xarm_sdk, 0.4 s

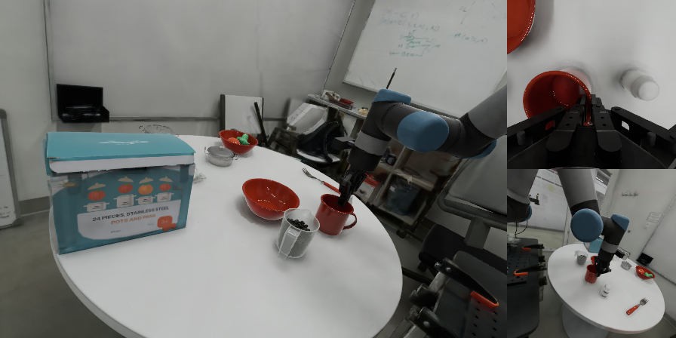R 467 -189 83, 0 2 -100, 0 -100 -2, 5. Camera 270 497 402, 56 -72 -42, -69 -68 25
arm.set_servo_cartesian([467.5, -189.3, 83.4, -178.7, -0.2, -0.1])
arm.set_gripper_position(48)

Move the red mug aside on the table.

arm.set_servo_cartesian([468.3, -189.7, 82.7, -178.8, -0.3, -0.1])
arm.set_gripper_position(299)
